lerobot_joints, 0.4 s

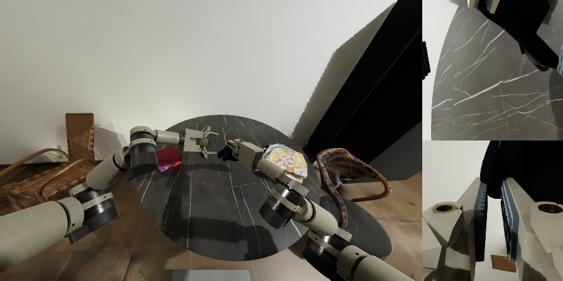R joints 154 -102 32 96 -10 -80 -33, 604 -97 287, 89 36 -30, -34 6 -94, 8. L joints -152 -102 149 -94 -23 68 40, 594 -25 297, 48 -71 -51, -64 11 -76, 76. Base. Camera 167 -1 650, 79 0 -62, 0 -100 0
{"right_j1.pos": 154.3, "right_j2.pos": -102.3, "right_j3.pos": 31.5, "right_j4.pos": 96.5, "right_j5.pos": -9.9, "right_j6.pos": -79.6, "right_j7.pos": -32.8, "right_grip.pos": 11, "left_j1.pos": -152.1, "left_j2.pos": -101.6, "left_j3.pos": 149.0, "left_j4.pos": -94.0, "left_j5.pos": -22.9, "left_j6.pos": 67.8, "left_j7.pos": 40.2, "left_grip.pos": 100, "forward.pos": 0.0, "left.pos": 0.0, "turn_left.pos": 0.0}

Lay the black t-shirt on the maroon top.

{"right_j1.pos": 154.3, "right_j2.pos": -102.3, "right_j3.pos": 31.5, "right_j4.pos": 96.5, "right_j5.pos": -9.9, "right_j6.pos": -79.6, "right_j7.pos": -32.8, "right_grip.pos": 0, "left_j1.pos": -151.7, "left_j2.pos": -102.4, "left_j3.pos": 148.8, "left_j4.pos": -93.9, "left_j5.pos": -22.1, "left_j6.pos": 68.4, "left_j7.pos": 37.9, "left_grip.pos": 60, "forward.pos": 0.0, "left.pos": 0.0, "turn_left.pos": 0.0}
